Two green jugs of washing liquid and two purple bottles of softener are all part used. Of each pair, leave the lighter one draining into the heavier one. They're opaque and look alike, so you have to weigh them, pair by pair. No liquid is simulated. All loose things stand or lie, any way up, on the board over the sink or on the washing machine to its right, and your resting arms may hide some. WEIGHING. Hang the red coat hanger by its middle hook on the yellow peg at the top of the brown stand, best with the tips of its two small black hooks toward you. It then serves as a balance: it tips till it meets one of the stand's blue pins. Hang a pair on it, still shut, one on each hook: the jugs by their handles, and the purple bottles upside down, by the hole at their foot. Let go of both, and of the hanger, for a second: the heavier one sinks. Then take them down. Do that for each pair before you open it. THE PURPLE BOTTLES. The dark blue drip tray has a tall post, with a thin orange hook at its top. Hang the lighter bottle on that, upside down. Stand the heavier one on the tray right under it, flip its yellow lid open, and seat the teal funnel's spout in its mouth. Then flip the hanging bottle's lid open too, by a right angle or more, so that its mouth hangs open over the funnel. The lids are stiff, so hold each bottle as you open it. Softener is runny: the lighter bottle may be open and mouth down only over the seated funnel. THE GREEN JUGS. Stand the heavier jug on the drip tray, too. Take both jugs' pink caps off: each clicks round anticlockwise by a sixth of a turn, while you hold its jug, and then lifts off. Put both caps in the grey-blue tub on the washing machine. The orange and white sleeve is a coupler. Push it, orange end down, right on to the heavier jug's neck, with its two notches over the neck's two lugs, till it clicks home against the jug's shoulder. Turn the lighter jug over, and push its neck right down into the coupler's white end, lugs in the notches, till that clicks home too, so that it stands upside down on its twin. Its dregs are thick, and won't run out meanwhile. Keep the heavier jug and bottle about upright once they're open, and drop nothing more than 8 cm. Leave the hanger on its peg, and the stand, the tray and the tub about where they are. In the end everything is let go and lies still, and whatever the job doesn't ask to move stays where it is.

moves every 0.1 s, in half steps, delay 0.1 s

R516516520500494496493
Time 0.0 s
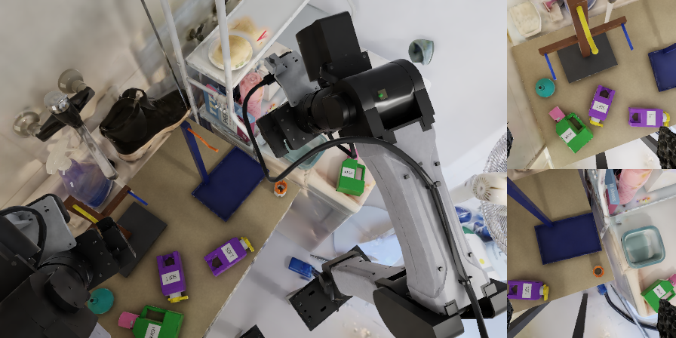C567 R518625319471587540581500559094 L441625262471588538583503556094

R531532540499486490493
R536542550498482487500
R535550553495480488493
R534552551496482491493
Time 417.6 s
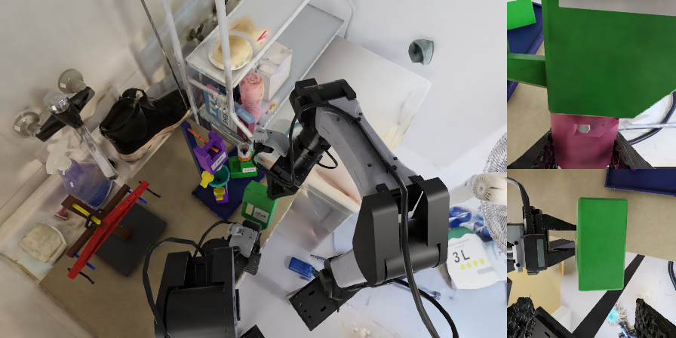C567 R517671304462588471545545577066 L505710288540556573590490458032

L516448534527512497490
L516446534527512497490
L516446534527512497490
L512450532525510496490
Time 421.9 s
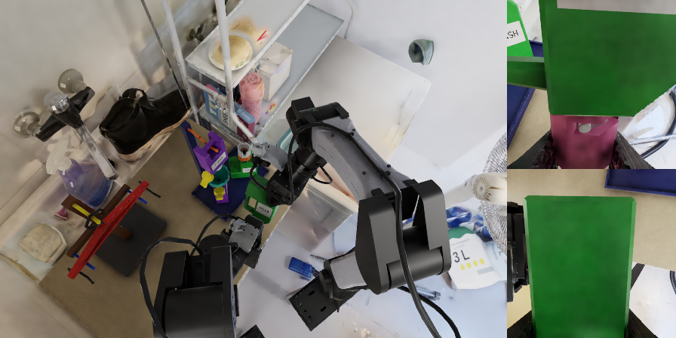C567 R515680301459587473540544581040 L506704292549546574585494447032

R495494502508452527490 L528498470487562477490
R495494502504454525490 L525500471486558476490
R496494500503456524490 L520502472483554477490
R498492499500462521490 L521508466479546479490
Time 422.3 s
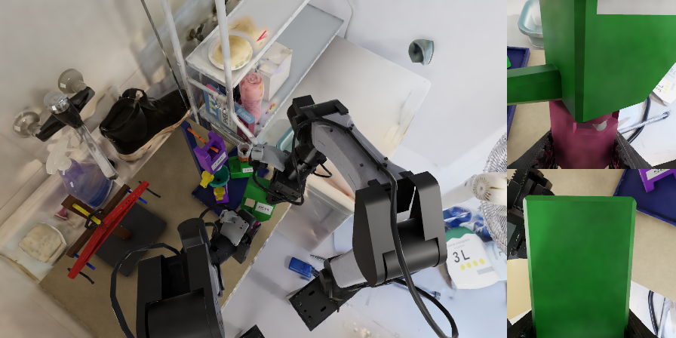C567 R514680303455585471517540590040 L504704294566545559571487431032

R500490496498468517490 L523514458475538479490
R502490492496474511490 L527520451473530478490
R501488494496480511490 L525524450472526480490
R500486496494484511490 L523524454474520481490
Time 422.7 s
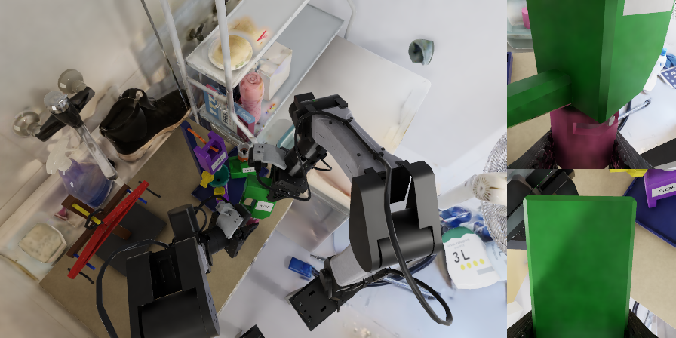C567 R514680304454583469503537593040 L504704295575545549561483422032

R499484497494486511490 L521524457475518484490
R496484498492490510490 L515526465475512488490
R496484500493494508490 L510526474475508491490
R494482499492498507490 L509528471476500494490
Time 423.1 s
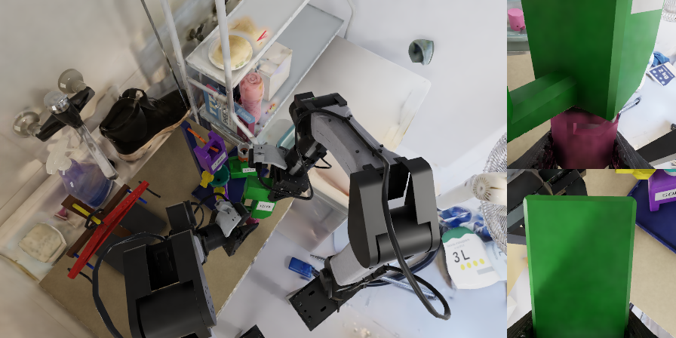C567 R514680305454583468499535594040 L504704295579543544556482419032

R495482497490502506490 L509532466475496495490
R495482497490502506490 L512536457473496494490
R495480497490502506490 L516538447471498495490
R493480496490502506490 L517538445469498494490
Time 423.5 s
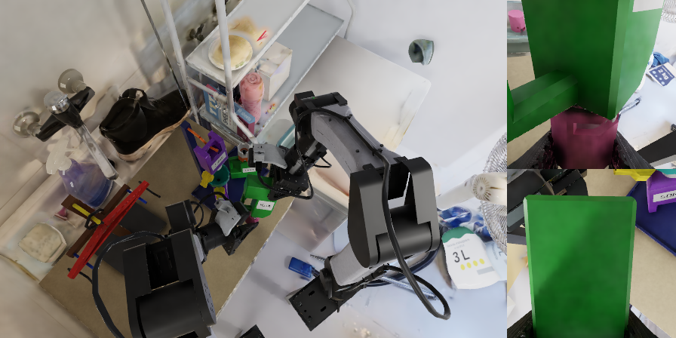C567 R514680305454583468499535594040 L504704295578543545556482419032

R493480496492502507490 L518538442469498494490
R494480499492502507490 L518536442469498494490
R492480502493502508490 L514534453471500495490
R490480506495500509490 L511530463472502496490
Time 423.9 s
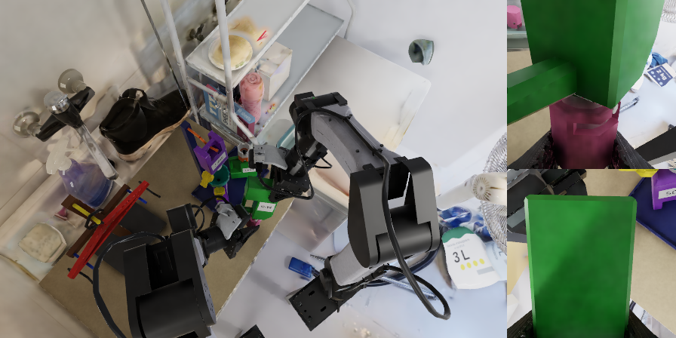C567 R514680304455583467499537593040 L505705293579543545556480420032

R490480506497500510490 L509530466472502496490
R490482506497500510490 L509530466472502496490
R490486501495500509490 L511532460471502495490
R492490498493500508490 L512534457471502495490
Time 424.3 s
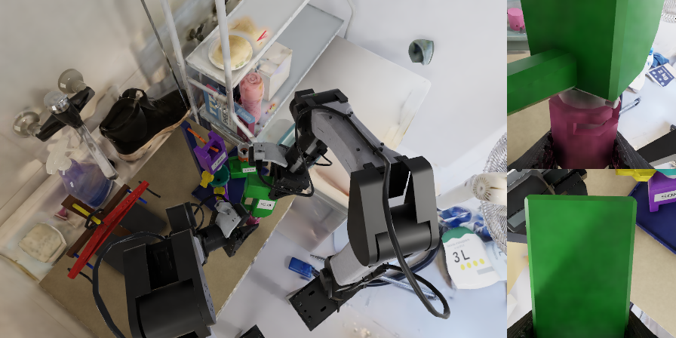C567 R514679305454583467498536593040 L504704294578543545556481420032

R491492495494500506490 L512534457469502494490
R494492494496500507490 L514534458469502494490
R494492494497502505490 L513534459471502495490
R493494496 L512530461473502494490
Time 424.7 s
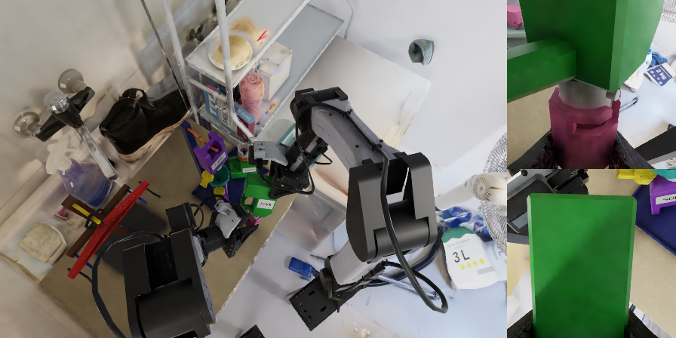C567 R514678305452581465497538592040 L504706293579544543556477420032

R496498498 L512518470481502497490
R511508497502498492490 L509502484491502495490
R522518494502496485490 L505492496
R523520495502496483490 L502490501
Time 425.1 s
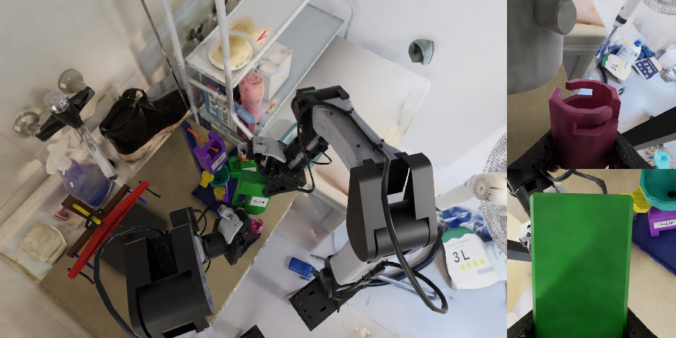C567 R510675306445576466497539592040 L506710288579548537555469423032

R523518495502496483490 L501490503
R523518495502496483490 L500490504
R522518494502496485490 L500490504
R519514495501496487490 L500490504
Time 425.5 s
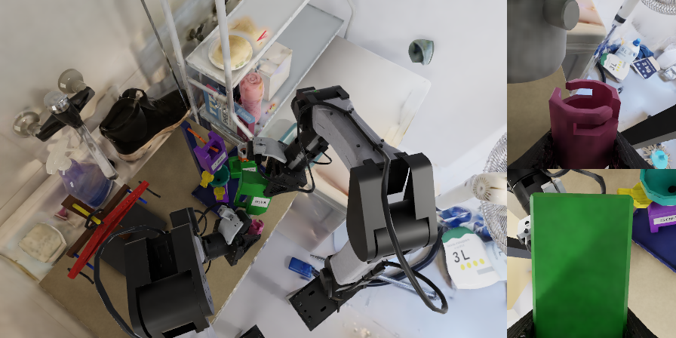C567 R511676305447578466497539592040 L506710288579548537555468423032

R514510496500498491490 L500490504
R507506499 L500492504
L499492506
L498494508
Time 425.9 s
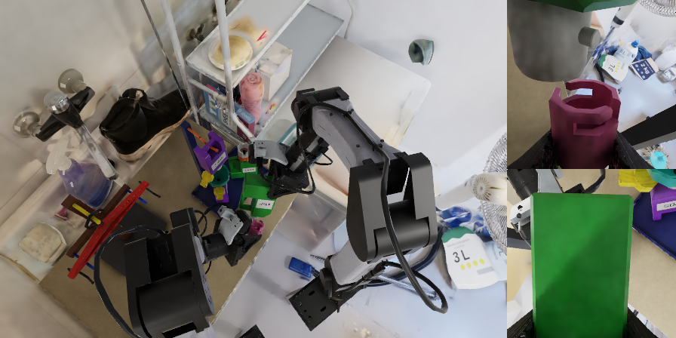C567 R513678305451580465498539592040 L506709288580547537555468423032

L496494507
L497496505
L497496505
L500496504
L498498504
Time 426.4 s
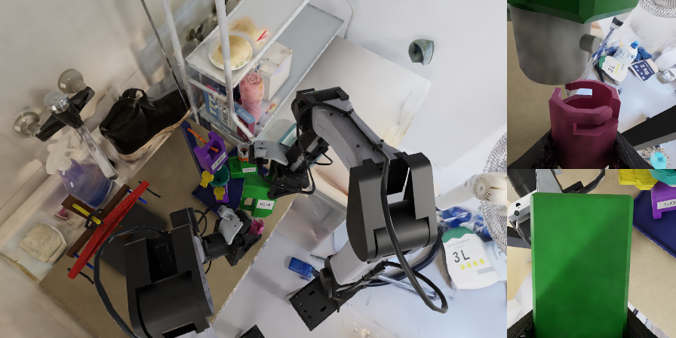C567 R513678305451580465498539592040 L506709288580546537554468422032

hold
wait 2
R498482524507496495490 L476488494505490503490
R498464549515492490490 L453476486510482503490
R499456564517490486490 L445472483511478504490
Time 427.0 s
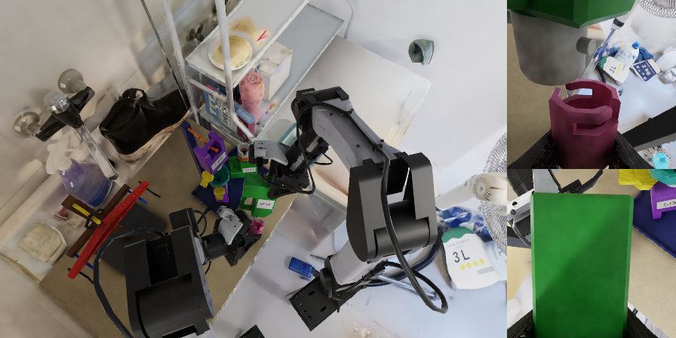C567 R513676307452582467497536593040 L504707287579546541557470424032

R495450584522490485490 L438458493517476507490
R494454590520490481490 L441446495519476506490
R487446602526490482490 L445432504523478508490
R481440606530492482490 L452426512523480508490
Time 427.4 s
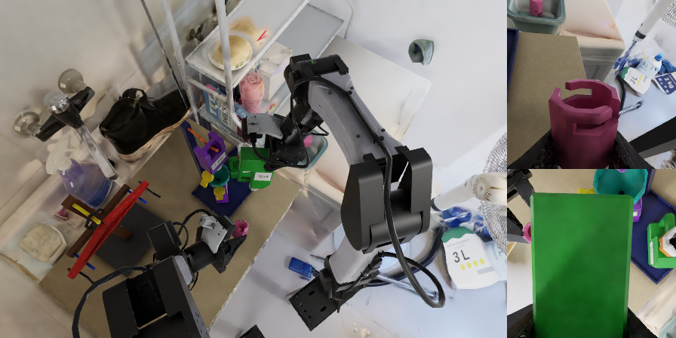C567 R510665323458588479493520598040 L494699286569544557569481430032

R469460590529492481490 L471438519517488507490
R462482573522494480490 L482456520510492503490
R461502558517494482490 L489470519504494502490
R467510555514498483490 L488478521502494501490
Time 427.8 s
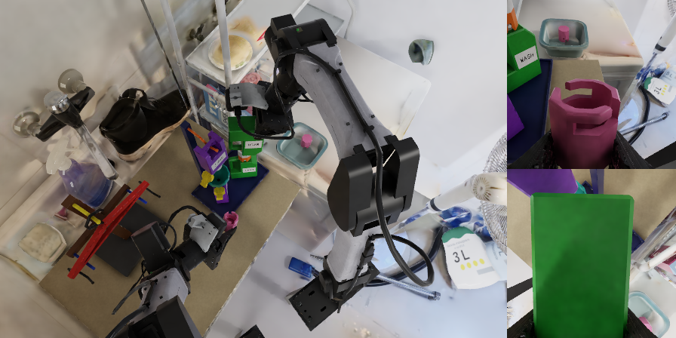C567 R504658333463592490489506599040 L490690289565541564573490432032

R484516541513500489490 L489472528504494505490
R496520528511502492490 L488470534505496507490
R502522522509504496490 L489470537507496508490
R502522522511502497490 L488474539506496510490
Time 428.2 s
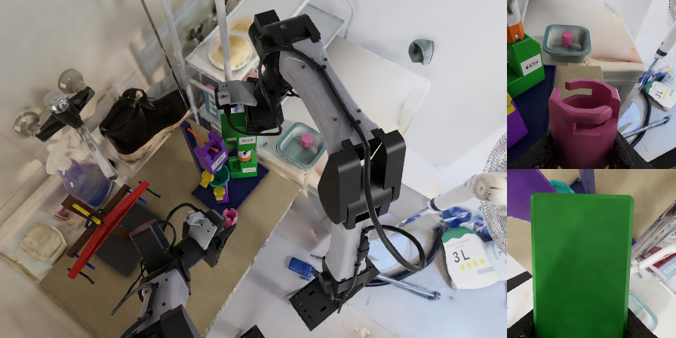C567 R502660335468594491488506599040 L490686291565540565573491433032

R499508527516502500490 L486484529504496509490
R495502529518502501490 L486486529504496509490
R495498529518502501490 L485484531504496509490
R496496528517502502490 L487480532506496510490
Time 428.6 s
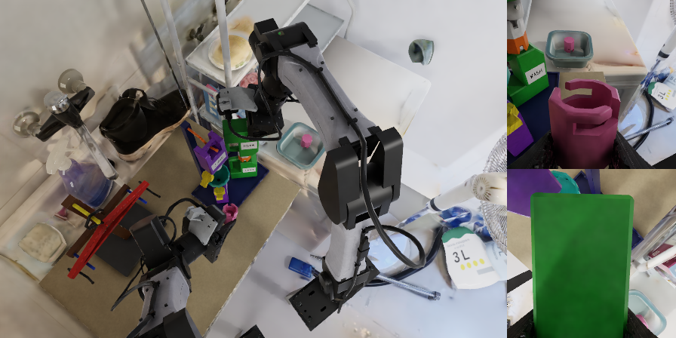C567 R502663335468594490488507599040 L490685292564540565573492432032

R497496526515502502490 L488478534508496511490
R495494525515502502490 L487480532506494510490
R495492525515500502490 L486484529504494509490
R495490525515500502490 L486488526504494509490
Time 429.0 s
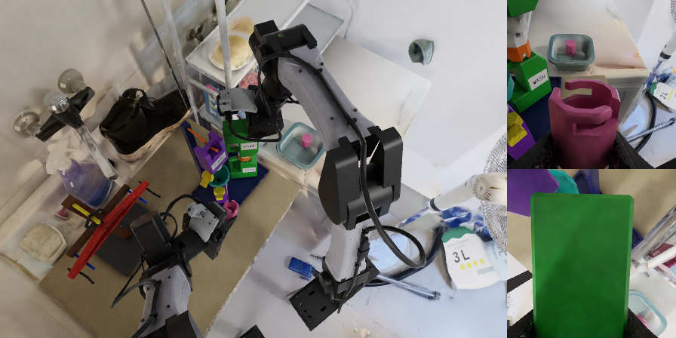C567 R502664335468594490488506599040 L491683294564540566573494432032

R495490525515500502490 L485490524504496509490
R495490525515500502490 L485490524504496509490
R495490525515500502490 L486490522504496509490
R497490521513500501490 L489494517503496506490
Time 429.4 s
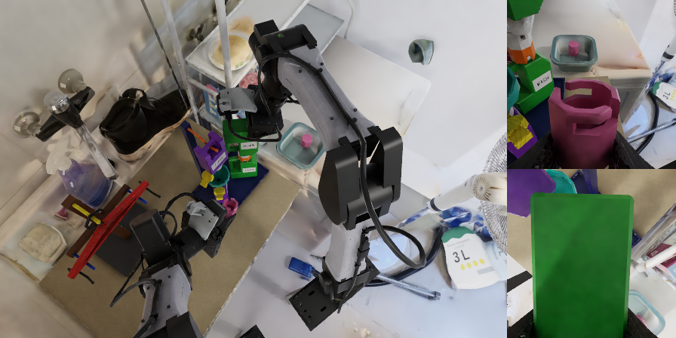C567 R502664336468595492488504599040 L490682295563540567574496433032

R498492517511500501490 L492498510
R499494511507500499490 L497500505
R499496506 L498500504
hold
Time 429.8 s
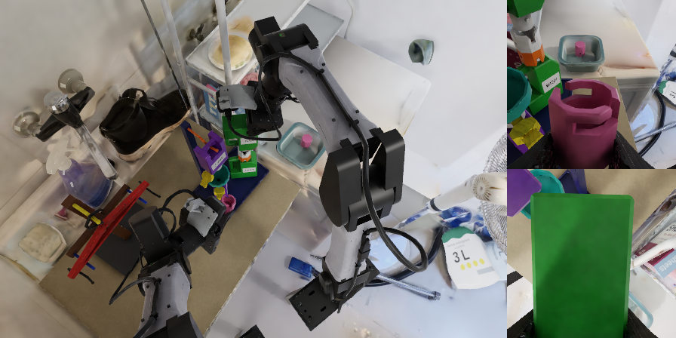C567 R502663338468595496488500599040 L489682296561541568575498434032

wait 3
R499502502502502501490
R498506504505504503490
R496510503
R498516499
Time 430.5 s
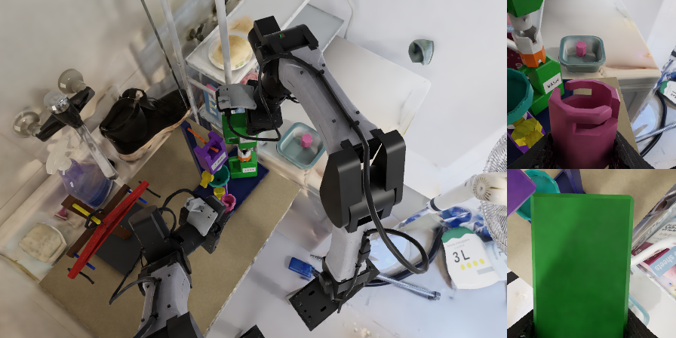C567 R502663338468595499489497599040 L489682297561541568575498434032

R498522499
R502526496496500500490
R502524496
R503518495
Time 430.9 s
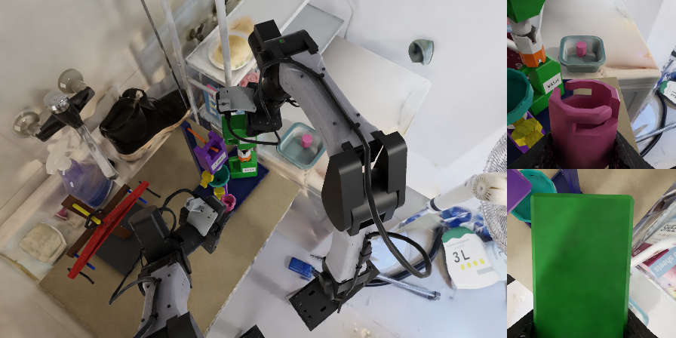C567 R502665339467594500490497599040 L489682297561541568575498434032

R503518495
R504518493
R504518493
R504518493
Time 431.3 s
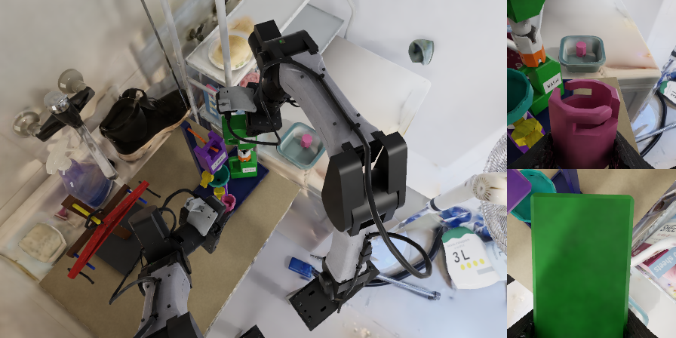C567 R502665339467594500490496599040 L489682297561541568575498434032

R503518495
R502518496
R502516496
R504510493492500498490
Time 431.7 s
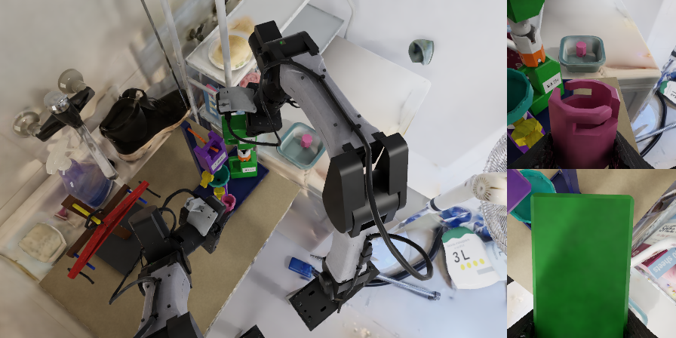C567 R502665339467594501490496599040 L489682297561541568575498434032

R506504489492500498490
R506498489492500498490
R503492490492500498490
R502484492492500498490
R502478496495500497490
R501480498
R501488498
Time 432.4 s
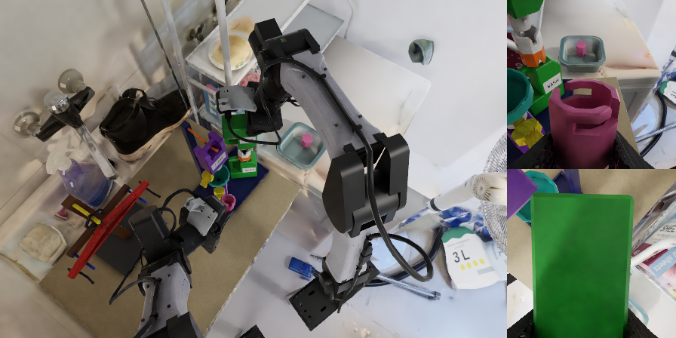C567 R502662338467594501490496599040 L489682297561541568575498434032

R502496496495500497490
R501496498
R503496499
R503496499
